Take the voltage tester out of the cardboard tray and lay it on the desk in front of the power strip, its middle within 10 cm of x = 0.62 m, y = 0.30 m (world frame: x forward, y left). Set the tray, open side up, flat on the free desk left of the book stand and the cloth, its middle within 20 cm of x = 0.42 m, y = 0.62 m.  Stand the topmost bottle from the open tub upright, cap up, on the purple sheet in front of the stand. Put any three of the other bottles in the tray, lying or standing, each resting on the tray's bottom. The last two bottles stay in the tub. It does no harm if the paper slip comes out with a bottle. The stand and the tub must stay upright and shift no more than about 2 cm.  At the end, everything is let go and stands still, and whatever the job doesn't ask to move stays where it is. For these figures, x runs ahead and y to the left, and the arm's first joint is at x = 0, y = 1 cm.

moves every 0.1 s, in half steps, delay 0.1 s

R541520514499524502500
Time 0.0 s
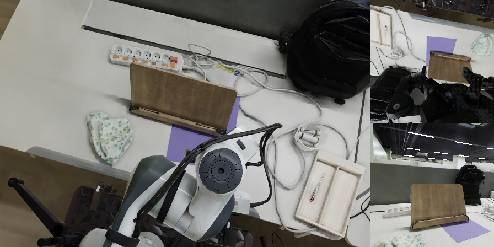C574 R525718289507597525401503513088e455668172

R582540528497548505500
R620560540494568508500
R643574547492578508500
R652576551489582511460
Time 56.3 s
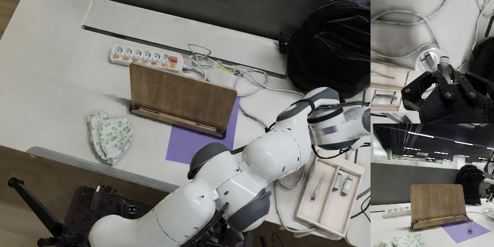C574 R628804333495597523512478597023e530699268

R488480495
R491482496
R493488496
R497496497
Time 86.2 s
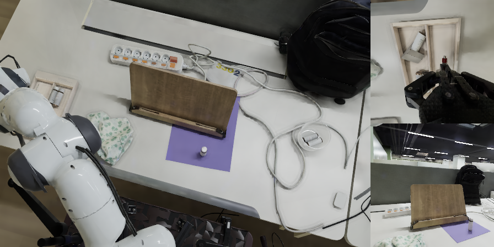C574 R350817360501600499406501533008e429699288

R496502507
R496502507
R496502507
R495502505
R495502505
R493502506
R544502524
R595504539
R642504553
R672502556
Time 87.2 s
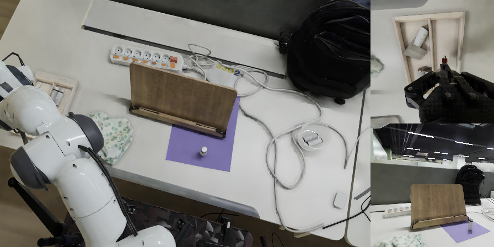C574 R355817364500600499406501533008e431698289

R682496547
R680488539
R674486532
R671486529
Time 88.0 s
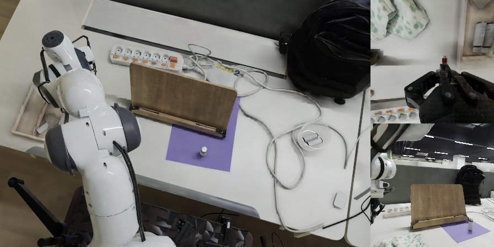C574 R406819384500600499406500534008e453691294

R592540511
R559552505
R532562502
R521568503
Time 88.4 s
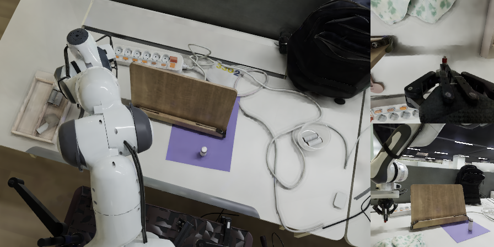C574 R422823387500600499406501534008e459692296

R513556503
R508544506
R505528509
R503518512
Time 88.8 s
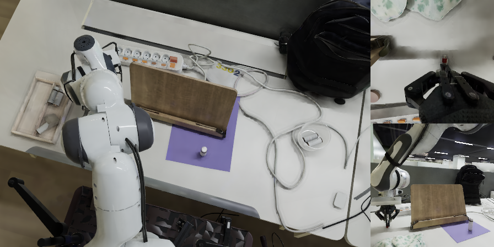C574 R423831386500600498406500534008e460696298

R503510512
R503508512
R503506510504500499518
R503506510504500499518
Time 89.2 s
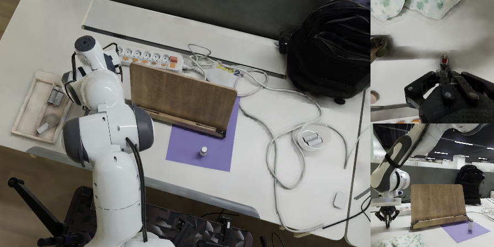C574 R423832386499600498406500534008e460697298

R502506508504498499518
R502506508504498499509
R502506506
R501506504
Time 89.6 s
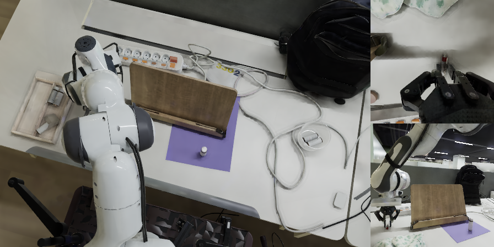C574 R424832387499600499406499533026e460697298

hold
hold
hold
hold
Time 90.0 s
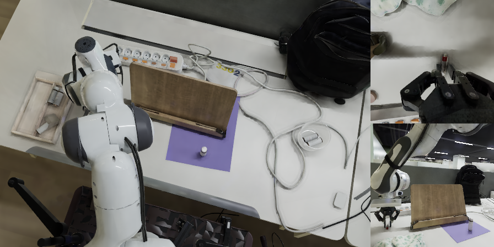C574 R424833387500600500406500533026e459697298

hold
R500478500
R500456500
R488430493
R475408482
R458390466
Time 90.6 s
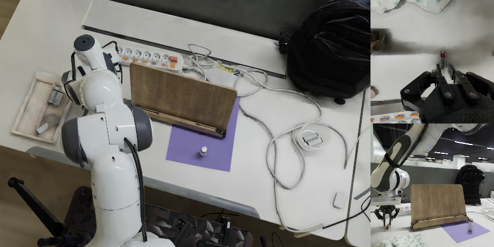C574 R423829389499600502405499533026e459696297

R445384450493502498500
R442382439493502498500
R443384434493504498500
R466416441493506498500
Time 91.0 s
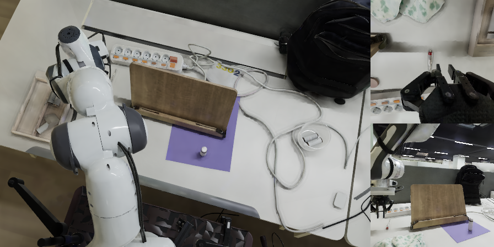C574 R414815389499600503405498531026e456689294

R489446449493506498500
R507474457493506498500
R513488461493508498500
R514490465493508498500
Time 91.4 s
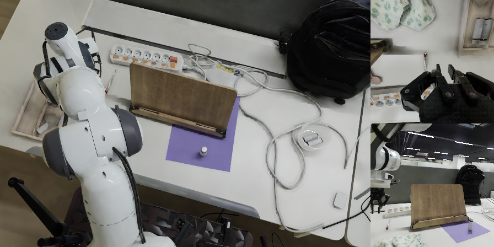C574 R409808386499600502405498530026e455684290

R512488468493508498500
R509486473496506499500
R505486480
R503488487
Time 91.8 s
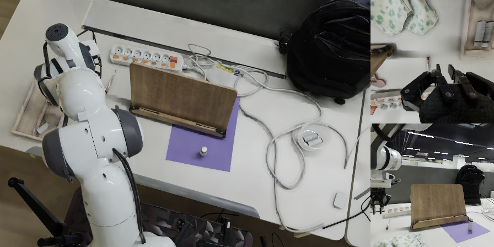C574 R410807383500600500406500533026e455683289

R500494494
hold
R497504503
R497506505
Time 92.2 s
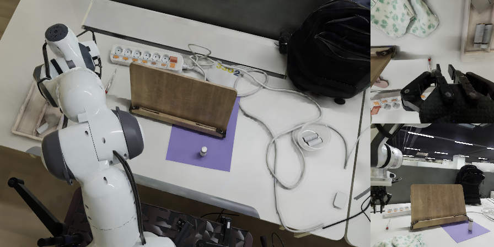C574 R411806381500600500406500534026e456681288

R497504505
R497504505
R497504505
R497504505
R497504505
R497504505
R497504505
R497504505
R497504505
R498504507
R498502507
R498500507
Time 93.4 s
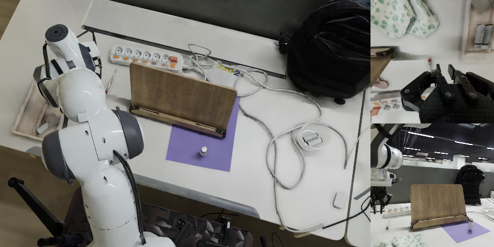C574 R411806381500600499406500534026e456681288

R498500507
R497500505
hold
hold
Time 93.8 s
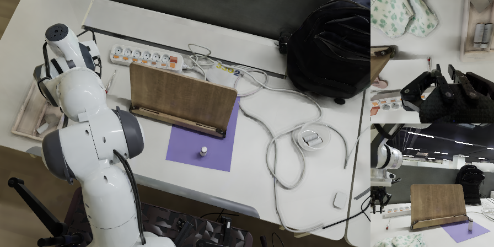C574 R411806382500600500406500534026e456681288

done
